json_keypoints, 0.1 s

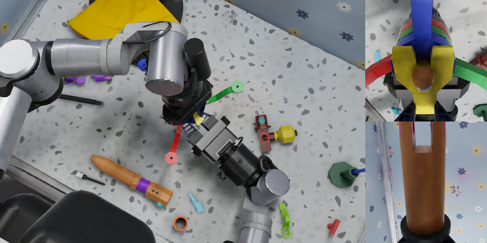R 401 18 172, 26 96 0, -96 26 0, 22. L 390 -27 248, -6 -24 -97, 96 -27 0, 19. Camera 191 -101 1317, 16 9 -98, 48 -87 0
{"right": {"points": [369.5, -97.7, 171.6, 421.2, 12.6, 172.0, 380.9, 23.6, 172.1]}, "left": {"points": [397.2, 1.7, 364.1, 408.5, -31.8, 247.8, 371.0, -21.3, 247.7]}}

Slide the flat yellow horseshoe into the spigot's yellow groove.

{"right": {"points": [369.4, -97.5, 171.8, 410.7, 15.6, 172.3, 391.4, 20.8, 172.3]}, "left": {"points": [397.2, 1.7, 364.1, 414.6, -33.5, 247.9, 364.9, -19.6, 247.7]}}
